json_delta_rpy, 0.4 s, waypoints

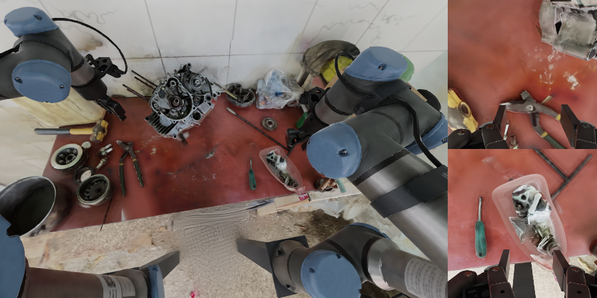R 359 -347 224, -1 0 -100, -13 -99 0, 46. L 592 273 181, 3 -8 -100, -63 -77 4, 57. Camera 146 -24 697, 44 -14 -89, -15 -99 8

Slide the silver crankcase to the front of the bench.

{"right": {"position": {"x": 12.1, "y": -30.7, "z": 36.6}, "rotation": {"roll": 0.2, "pitch": 0.0, "yaw": -0.4}}, "left": {"position": {"x": 70.1, "y": -14.7, "z": 68.6}, "rotation": {"roll": -1.0, "pitch": -2.5, "yaw": -32.9}, "grip": 0.51}}
